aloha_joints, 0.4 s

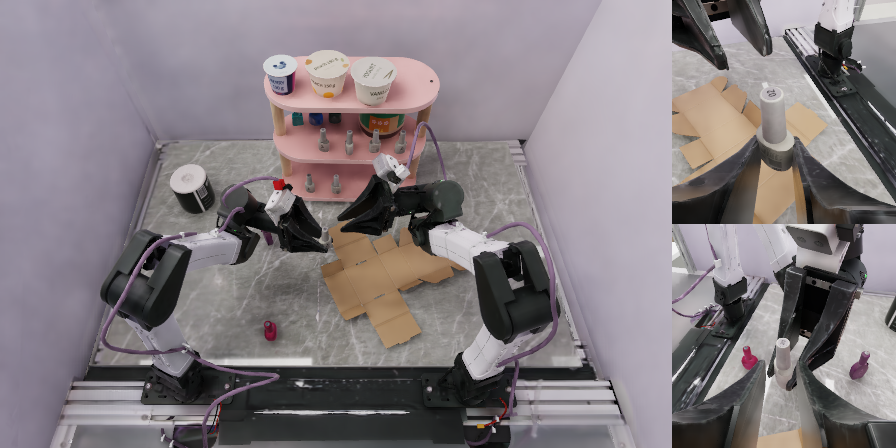R joints 19 95 52 79 -83 38, 264 -35 285, -24 97 8, 97 24 -2, 27. L joints -26 100 48 68 83 -19, 253 8 220, -31 -95 4, -95 31 3, 25. Camera -187 -25 966, 54 1 -84, 1 -100 0
[-0.447, 1.740, 0.845, 1.187, 1.449, -0.326, 0.29, 0.326, 1.655, 0.911, 1.384, -1.446, 0.660, 0.31]

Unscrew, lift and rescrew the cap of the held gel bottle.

[-0.449, 1.728, 0.849, 1.175, 1.435, -0.323, 0.00, 0.332, 1.650, 0.939, 1.344, -1.445, 0.653, 0.30]
